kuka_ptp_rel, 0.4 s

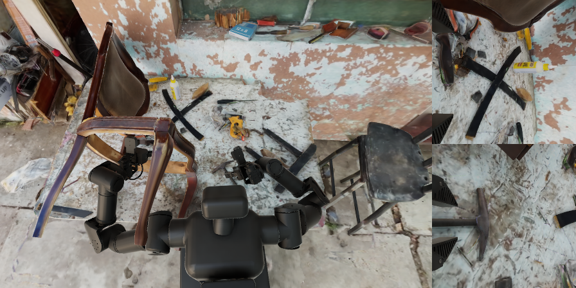R joints -27 -42 31 -130 -126 62 -75, 358 -65 63, 37 36 -86, 51 -85 -14, 45. L joints -2 53 34 -130 83 78 15, 487 348 204, 79 -19 -58, -25 -97 -2, 108. Camera -137 16 1294, 48 -1 -88, -4 -100 -2

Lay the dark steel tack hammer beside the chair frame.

R: PTP_REL {A1 0.53, A2 3.19, A3 1.31, A4 4.19, A5 7.63, A6 1.93, A7 4.81}
R: GRIP(44.8)
